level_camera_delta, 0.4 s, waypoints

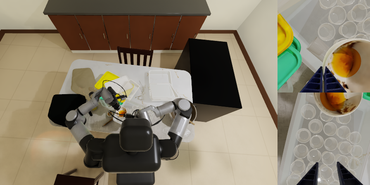R -6 1090 257, -28 93 23, 11 -20 97, 32. L -157 1142 355, 31 95 -4, 43 -18 -88, 5. Camera 1271, 2 91 41, 100 -2 0

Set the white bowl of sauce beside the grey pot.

R500500500500500500499 L593500507498520499495
